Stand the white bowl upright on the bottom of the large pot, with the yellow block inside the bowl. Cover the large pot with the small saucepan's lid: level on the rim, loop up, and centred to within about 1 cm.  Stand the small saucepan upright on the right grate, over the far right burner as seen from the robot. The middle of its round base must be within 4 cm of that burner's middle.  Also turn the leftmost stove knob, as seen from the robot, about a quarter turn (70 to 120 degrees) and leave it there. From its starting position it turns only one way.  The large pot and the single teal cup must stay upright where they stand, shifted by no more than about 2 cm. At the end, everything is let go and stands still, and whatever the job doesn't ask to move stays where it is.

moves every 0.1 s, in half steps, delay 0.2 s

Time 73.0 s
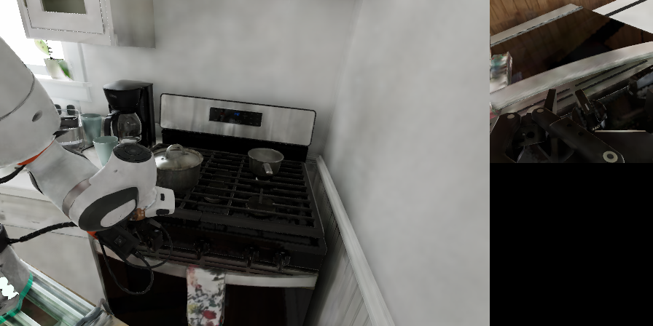C525 R436634382484595527413473542088e413489295

R498500508
R499500506
R499500504
hold
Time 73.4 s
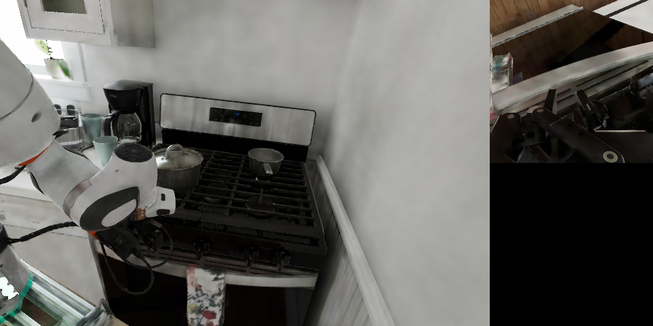C525 R436634382484595527414473542088e413489294

hold
hold
hold
hold
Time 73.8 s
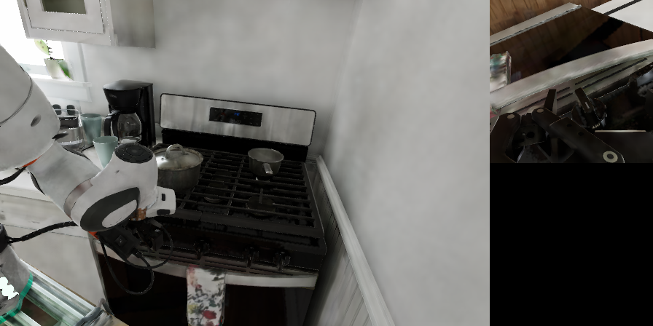C525 R436634383483594528414472542088e413490294

hold
hold
hold
hold
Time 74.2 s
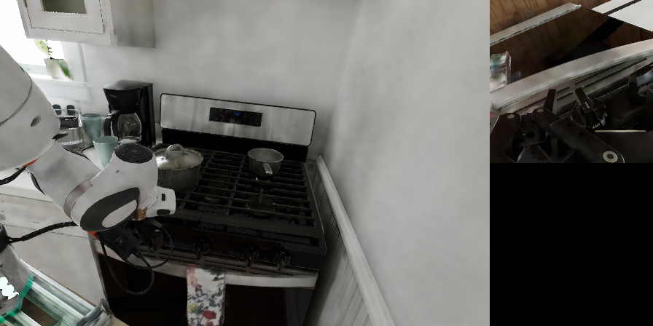C525 R436634383483594528414472542088e413490294

hold
hold
hold
hold
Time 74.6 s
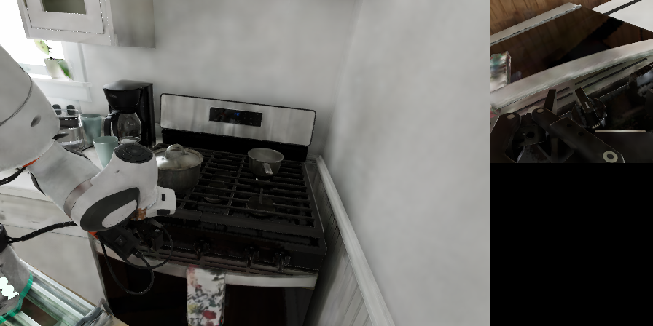C525 R436634383483594528414472542088e413490294

hold
hold
hold
hold
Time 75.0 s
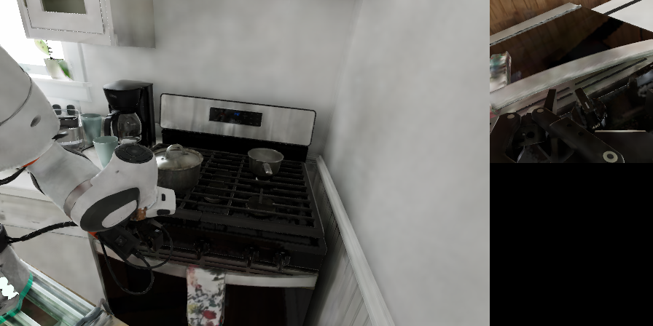C525 R436634383483594528414472542088e413490293

done
